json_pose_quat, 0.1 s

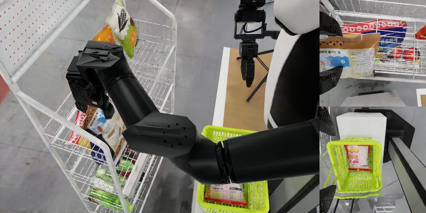R 74 -227 130, -12 53 -84, 3 85 53, 96. L 574 0 176, 8 -16 -98, -98 16 -10, 58. Camera 302 509 923, 8 -60 -79, -99 -13 0
{"right": {"position": [0.074, -0.227, 0.130], "rotation": [0.061, 0.004, -0.959, -0.278], "gripper": 0.096}, "left": {"position": [0.574, 0.000, 0.176], "rotation": [0.022, 0.643, -0.761, 0.086], "gripper": 0.058}}

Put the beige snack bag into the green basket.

{"right": {"position": [0.073, -0.227, 0.130]}, "left": {"position": [0.567, 0.003, 0.184], "rotation": [0.021, 0.643, -0.760, 0.086], "gripper": 0.046}}
